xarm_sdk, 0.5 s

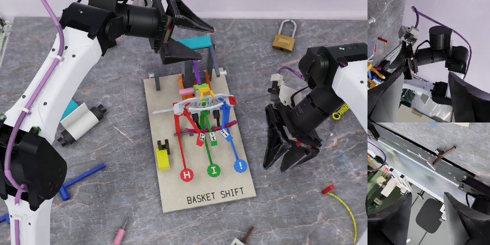R 242 -172 171, -33 53 -78, -2 -83 -55, 43. L 447 -19 298, 14 -92 -37, 29 -32 90, 60. Camera 5 6 868, 42 1 -91, 0 -100 -1
right.set_servo_cartesian([241.5, -171.9, 170.7, -145.0, 16.7, 9.9])
right.set_gripper_position(410)
left.set_servo_cartesian([447.5, -19.3, 297.7, 112.4, 12.7, 14.1])
left.set_gripper_position(574)

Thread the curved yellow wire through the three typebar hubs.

right.set_servo_cartesian([210.9, -236.6, 136.9, -161.0, 20.6, 27.7])
right.set_gripper_position(413)
left.set_servo_cartesian([434.4, -14.0, 303.8, 110.4, 14.5, 8.8])
left.set_gripper_position(575)
